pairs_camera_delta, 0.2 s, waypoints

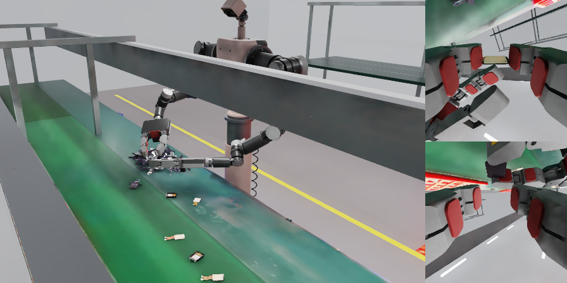R -296 54 1819, 1 61 -79, 99 -14 -10, 56. L -295 107 1824, -100 2 4, -4 -2 -100, 39. Base. Camera 855, 0 -94 -34

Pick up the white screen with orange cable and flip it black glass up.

R: position x=-1 y=+2 z=+0 rotation rx=+0.1 ry=+0.0 rz=+0.0 grip=-1 | L: position x=+0 y=-1 z=+0 rotation rx=-0.1 ry=+0.1 rz=+0.1 grip=-1 | base forward=+0 left=+0 turn_left=+0.0
